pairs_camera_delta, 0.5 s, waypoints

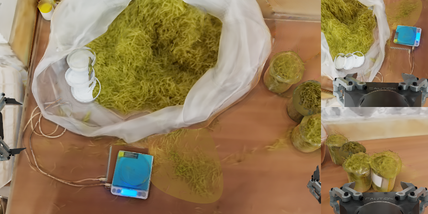R 452 164 1112, 26 -60 76, 96 27 -11, 101. L -320 45 1017, 39 3 92, 11 99 -8, 101. Camera 1250, 0 -29 -96

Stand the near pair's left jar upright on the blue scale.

R: position x=-73 y=-24 z=+47 rotation rx=+2.4 ry=+5.7 rz=+20.7 | L: position x=+168 y=+49 z=+13 rotation rx=-3.9 ry=-10.5 rz=+31.5
